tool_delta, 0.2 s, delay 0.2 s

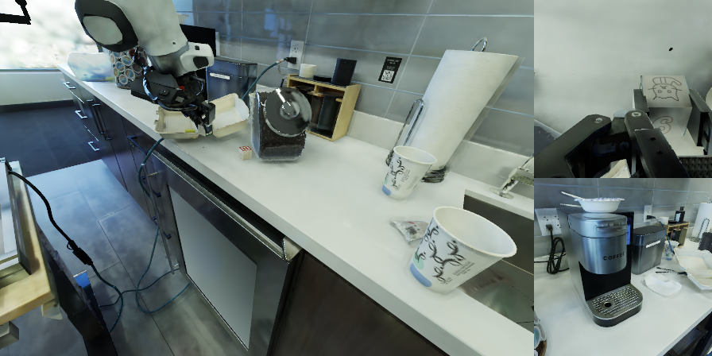R -165 224 590, 20 91 36, -86 -1 51, 30. Camera 298, 5 55 84, 100 -9 0

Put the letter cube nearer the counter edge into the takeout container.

R477536487497500493470
